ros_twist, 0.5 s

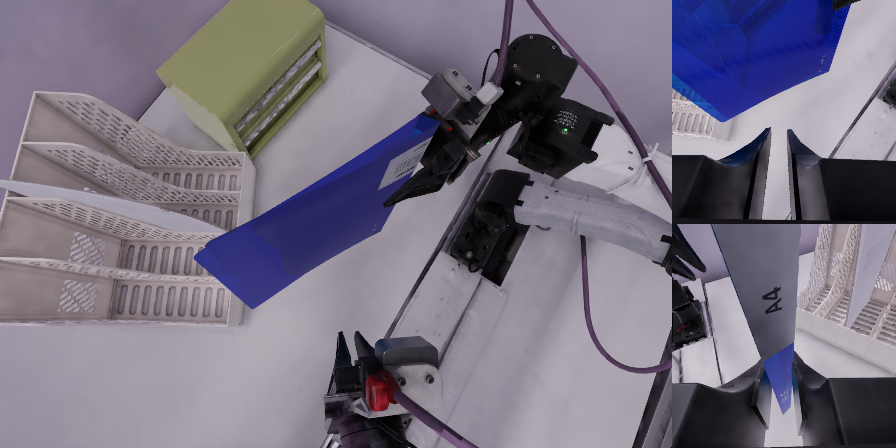R 181 -146 291, 39 92 -1, 92 -39 -4, 16. L 128 33 308, 59 -69 -41, -79 -59 -15, 15. Camera 150 21 736, 14 -21 -97, -85 -53 -1

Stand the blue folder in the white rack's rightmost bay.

right_twist: {linear: {x: 0.035, y: -0.082, z: 0.049}, angular: {x: -0.09, y: 0.02, z: -0.40}}
right_gripper: {position: 0.000}
left_twist: {linear: {x: 0.080, y: 0.013, z: -0.063}, angular: {x: -0.27, y: -0.19, z: 0.25}}
left_gripper: {position: 0.048}
